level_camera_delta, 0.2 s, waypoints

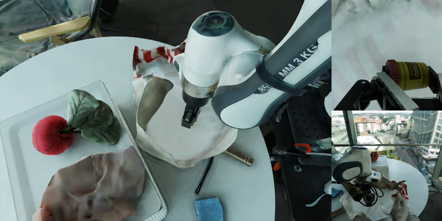R 78 596 287, -1 100 -3, -38 -3 -93, 59. Camera 621, 0 89 46, 100 0 0

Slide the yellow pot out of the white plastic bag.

R506499500500500500515
